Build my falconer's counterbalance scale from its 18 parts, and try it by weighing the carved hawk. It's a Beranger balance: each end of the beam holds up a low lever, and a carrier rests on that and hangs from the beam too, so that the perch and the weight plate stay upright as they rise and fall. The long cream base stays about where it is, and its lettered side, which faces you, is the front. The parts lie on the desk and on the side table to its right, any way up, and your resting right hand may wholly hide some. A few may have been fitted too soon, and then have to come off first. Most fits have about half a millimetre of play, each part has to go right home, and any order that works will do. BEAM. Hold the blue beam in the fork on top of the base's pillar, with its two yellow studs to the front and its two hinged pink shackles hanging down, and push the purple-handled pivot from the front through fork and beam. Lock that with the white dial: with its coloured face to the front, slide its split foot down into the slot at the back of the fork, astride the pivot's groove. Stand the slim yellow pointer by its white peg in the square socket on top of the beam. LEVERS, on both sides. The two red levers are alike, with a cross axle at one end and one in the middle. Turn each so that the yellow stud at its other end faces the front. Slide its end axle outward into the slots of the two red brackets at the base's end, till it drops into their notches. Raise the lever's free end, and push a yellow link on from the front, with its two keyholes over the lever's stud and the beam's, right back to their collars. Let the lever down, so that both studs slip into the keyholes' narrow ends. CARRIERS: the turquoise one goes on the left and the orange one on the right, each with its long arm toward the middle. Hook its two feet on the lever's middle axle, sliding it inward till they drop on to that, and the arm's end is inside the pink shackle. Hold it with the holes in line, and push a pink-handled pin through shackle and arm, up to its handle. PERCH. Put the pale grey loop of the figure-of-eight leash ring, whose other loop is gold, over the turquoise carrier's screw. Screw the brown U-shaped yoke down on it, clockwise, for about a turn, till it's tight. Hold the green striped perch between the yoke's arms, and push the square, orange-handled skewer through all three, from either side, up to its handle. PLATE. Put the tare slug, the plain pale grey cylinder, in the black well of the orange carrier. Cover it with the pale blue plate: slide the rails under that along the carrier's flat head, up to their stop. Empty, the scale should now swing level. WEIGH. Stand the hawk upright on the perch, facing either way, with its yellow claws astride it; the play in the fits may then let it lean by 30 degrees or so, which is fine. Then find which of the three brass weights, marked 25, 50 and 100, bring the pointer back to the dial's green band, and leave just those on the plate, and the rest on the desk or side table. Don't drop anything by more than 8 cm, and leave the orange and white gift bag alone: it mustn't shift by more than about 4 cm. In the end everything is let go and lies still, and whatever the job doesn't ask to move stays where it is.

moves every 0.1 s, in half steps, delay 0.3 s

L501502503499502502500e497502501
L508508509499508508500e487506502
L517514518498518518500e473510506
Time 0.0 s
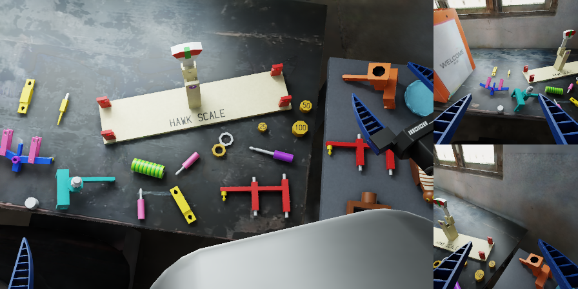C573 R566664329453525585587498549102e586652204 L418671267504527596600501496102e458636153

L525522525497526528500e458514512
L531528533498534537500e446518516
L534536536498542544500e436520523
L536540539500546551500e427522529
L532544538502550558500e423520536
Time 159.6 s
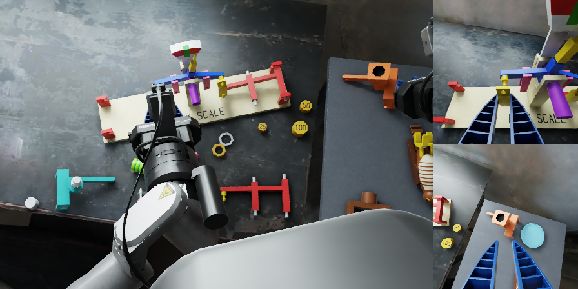C573 R583679335497582557598491519021e615641243 L475701334482550585598500521016e442664229

L498500506
L498500508
L499500508
L499500508e494492519
L499500508e491490520
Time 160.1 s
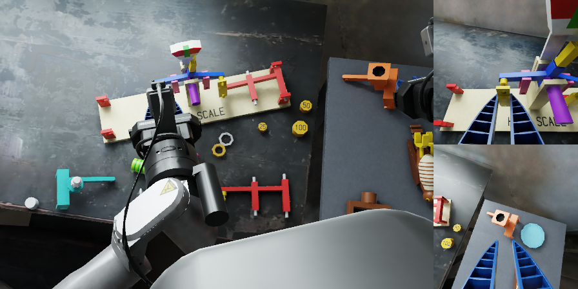C573 R583679335497582557598491519021e615641243 L475700335482550585598500521016e440662232

L498498506
hold
hold
hold
hold
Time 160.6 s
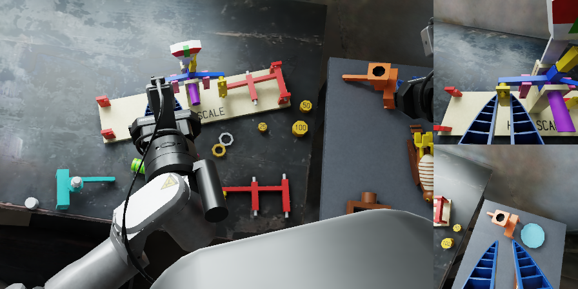C573 R583679335497582557598491519021e615641243 L475700337482550585598500521016e439661235

L500504500500498500490
L501506498
L503506499
L503504499
hold
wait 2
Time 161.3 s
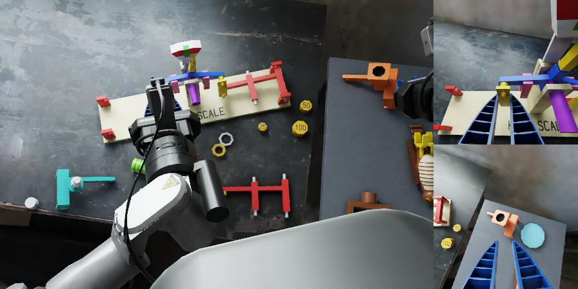C573 R583679335497582557598491519021e615641243 L474701337481550585598500522016e440661235

hold
hold
L500502500500500500514
L500502500500500500510
L500500500500500500508
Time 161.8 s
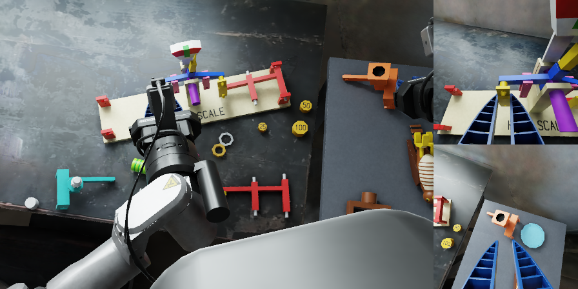C573 R583679335497582557598491519021e615641243 L474701337481550585598500522017e440661235

hold
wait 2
L503494490
L504490482
L504482474
L503478472
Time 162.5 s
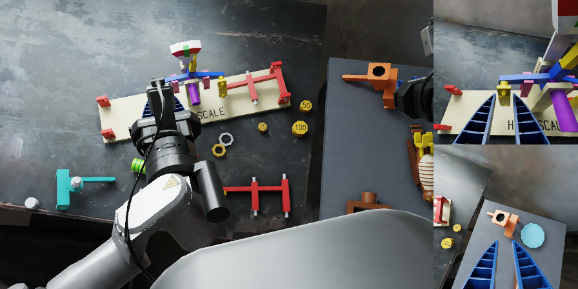C573 R583679335497582557598491519021e615641243 L474701337481550585598500522026e440661234

L503468478
L500464481
L500460487
L499460491e489492513
L497474497e489492513
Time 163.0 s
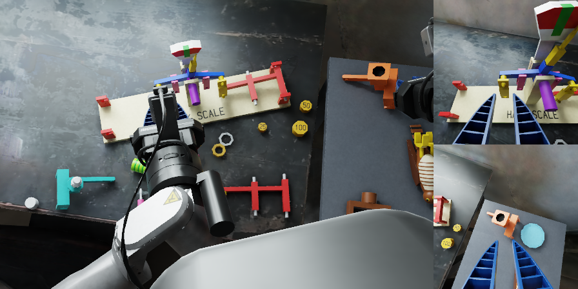C573 R583679335497582557598491519021e615641243 L476696332481550585598500522026e439662232

L499488502
L497500501
hold
hold
hold
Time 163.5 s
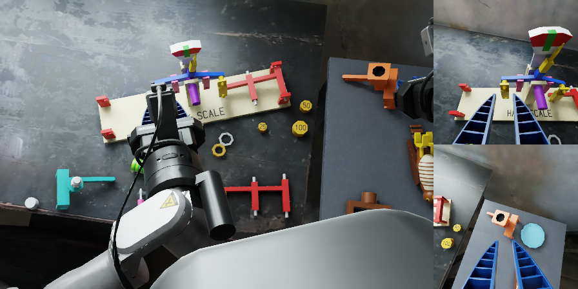C573 R583679335497582557598491519021e615641243 L476689330481550585598500522026e437661233

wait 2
R494504500500496500500e500500500
R482512496496488499500e499502502
R464526486492478498500e498502506
R450536480491466495500e498502508
R435544473489456494500e497502510
R427552466487450496500e496502513
R419554457486444498500e496502513
R417556450488440498500e496502513
